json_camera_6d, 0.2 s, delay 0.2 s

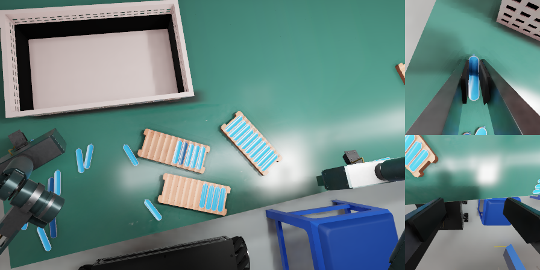R 324 103 730, -12 22 97, 98 -12 15, 80. L -408 28 738, -37 -19 91, 82 -52 22, 13. Camera 797, 15 -20 -97
{"right": {"position": [0.324, 0.103, 0.730], "rotation": [-0.149, -0.969, 0.197, 0.981, -0.120, 0.151], "gripper": 0.080}, "left": {"position": [-0.408, 0.028, 0.738], "rotation": [-0.433, -0.834, -0.343, 0.824, -0.520, 0.225], "gripper": 0.013}}

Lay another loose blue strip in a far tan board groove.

{"right": {"position": [0.324, 0.103, 0.730], "rotation": [-0.149, -0.969, 0.197, 0.981, -0.120, 0.151], "gripper": 0.080}, "left": {"position": [-0.403, 0.026, 0.724], "rotation": [-0.432, -0.835, -0.340, 0.825, -0.519, 0.226], "gripper": 0.009}}
